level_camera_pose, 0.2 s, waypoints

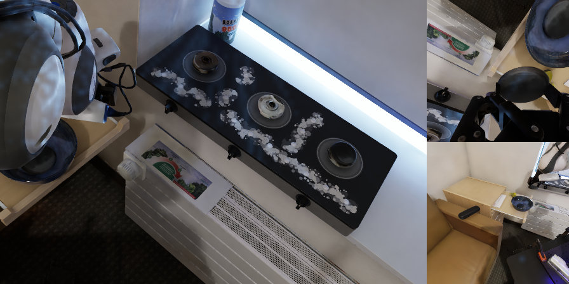R -148 771 596, 3 97 26, -100 1 10, 77. Camera 885, 15 82 56, 98 -18 0
R463693399503597526400501510077

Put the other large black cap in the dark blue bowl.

R456693396500596527400500500037
